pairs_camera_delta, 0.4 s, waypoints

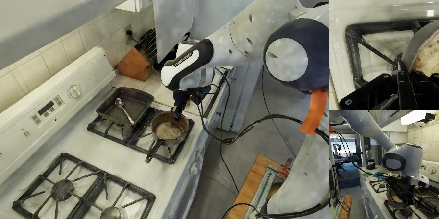R 58 39 945, -9 80 59, -48 49 -73, 5. Camera 777, 0 -71 -71

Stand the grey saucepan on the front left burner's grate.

position x=-90 y=+77 z=-119 rotation rx=-0.5 ry=+0.1 rz=-0.7 grip=-4
